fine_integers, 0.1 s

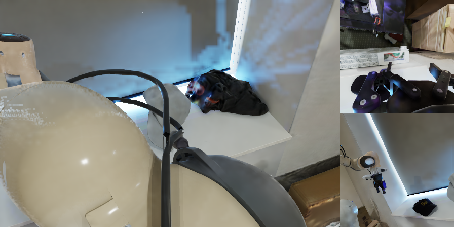R 298 220 319, -15 24 -96, -9 96 25, 88. Camera -185 1 907, 73 -19 -66, -25 -97 0
29831,21969,31919,1604,-29759,-3727,8760

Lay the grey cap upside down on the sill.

35176,20408,32159,546,-30603,-3012,8760
